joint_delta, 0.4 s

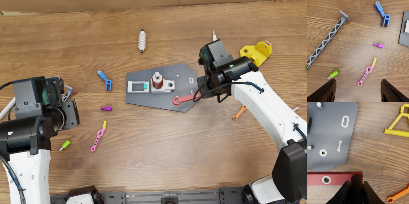R joints 20 96 74 -55 3 8, 342 -138 122, 25 3 -97, 21 -98 2, 15. L joints 9 63 69 -69 0 -1, 245 285 238, 44 6 -90, 15 -99 0, 50. Camera 34 27 900, 33 2 -94, -4 -100 -4

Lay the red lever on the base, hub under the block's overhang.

R440601621499462410485 L500500500500500500501
